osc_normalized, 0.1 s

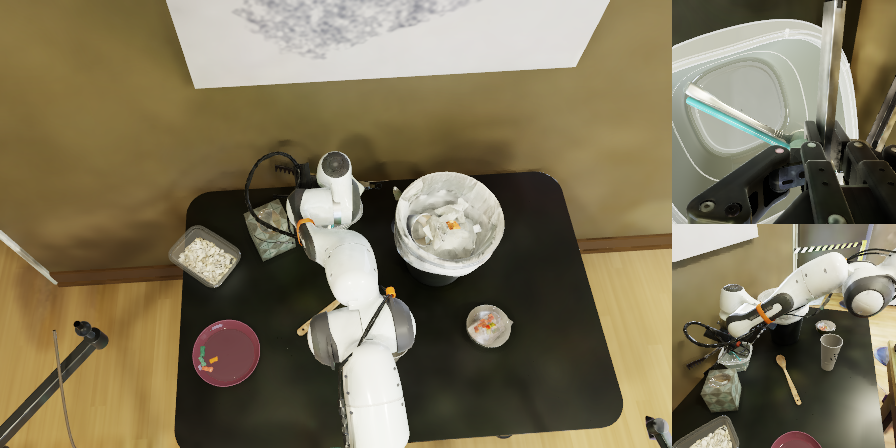R 861 118 103, 33 5 -94, 93 14 33, 13. Camera -23 97 1602, 46 0 -89, 0 -100 0

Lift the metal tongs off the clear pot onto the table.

[-0.001, 0.009, 0.016, -0.013, -0.005, 0.014, 1.00]
